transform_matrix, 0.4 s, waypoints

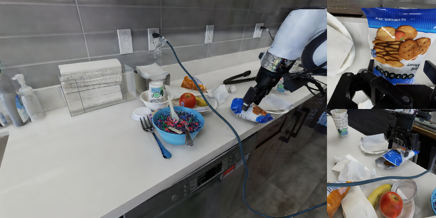R 480 71 50, 21 2 -98, -5 100 1, 88. Camera 194 667 367, 73 -46 -50, -54 -84 0
matrix: -0.977 -0.052 0.208 0.480 -0.048 0.999 0.021 0.071 -0.209 0.011 -0.978 0.050; gripper: 0.088

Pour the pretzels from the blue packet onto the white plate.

matrix: -0.976 -0.046 0.211 0.493 -0.045 0.999 0.012 0.067 -0.212 0.002 -0.977 0.025
